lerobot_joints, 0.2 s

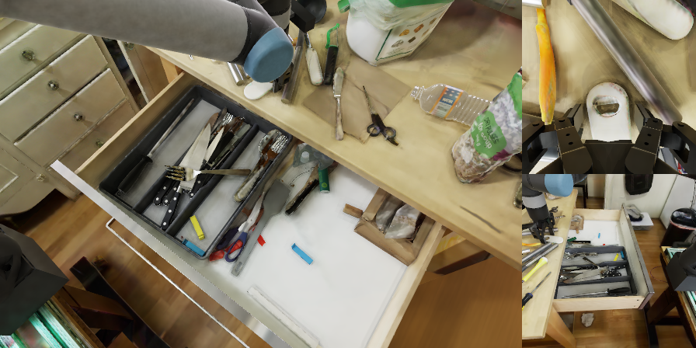R joints -201 -52 89 -126 -90 -7, 679 -111 236, 0 0 -100, -24 -97 0, 60. Camera 241 -459 833, 35 29 -89, 65 -76 0
{"j1.pos": -200.5, "j2.pos": -52.1, "j3.pos": 88.8, "j4.pos": -126.4, "j5.pos": -90.1, "j6.pos": -6.8, "grip.pos": 70}

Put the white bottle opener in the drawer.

{"j1.pos": -200.5, "j2.pos": -52.1, "j3.pos": 88.8, "j4.pos": -126.4, "j5.pos": -90.1, "j6.pos": -6.8, "grip.pos": 66}
